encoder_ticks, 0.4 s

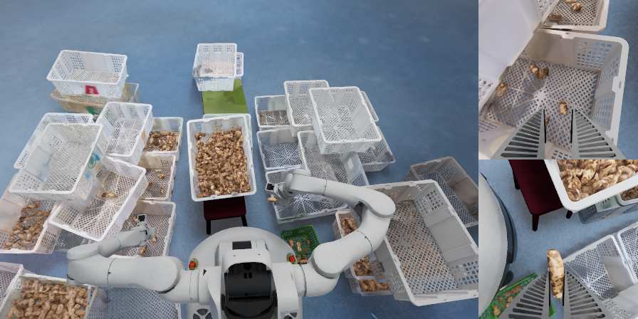R joints 33 -66 -90 -135 65 -79 9, 432 -192 436, 21 8 -98, 93 -32 17, 21. L joints -52 87 160 -103 -100 7 28, 368 536 236, 35 22 -91, 16 -97 -17, 41. Camera -90 25 1659, 54 -2 -84, -5 -100 0
2418,1294,1027,514,2782,1149,2146,21,1460,3036,3867,871,912,2127,2365,41

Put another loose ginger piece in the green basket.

2388,1202,950,510,2855,1234,2013,0,1460,3036,3867,871,912,2127,2365,43
